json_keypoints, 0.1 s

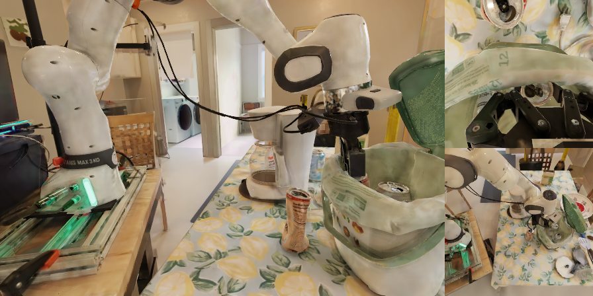R 635 -184 166, 17 -2 -98, 44 90 6, 59. Camera 285 -620 384, 11 96 -25, 99 -13 -5
{"arm": {"points": [614.1, -182.3, 284.2, 617.6, -219.5, 163.6, 652.1, -149.1, 168.4]}}

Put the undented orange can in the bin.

{"arm": {"points": [617.4, -185.0, 278.9, 624.3, -222.2, 158.6, 658.1, -152.3, 164.1]}}
